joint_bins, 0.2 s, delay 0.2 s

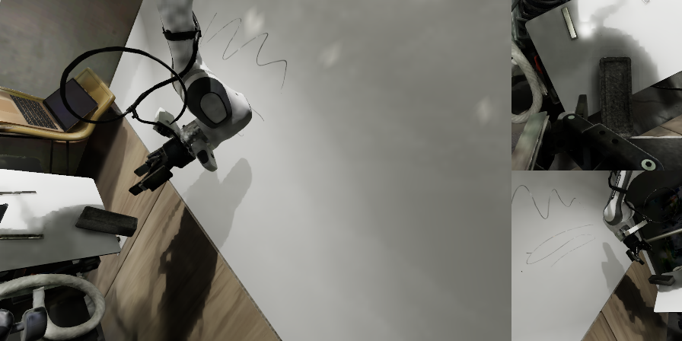R joints -7 9 0 -126 7 110 15, 423 -29 191, -42 18 -89, 45 89 -3, 89. Camera 151 -461 509, 84 49 -25, 54 -65 54

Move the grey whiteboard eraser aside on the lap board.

128 137 128 123 129 141 126 234
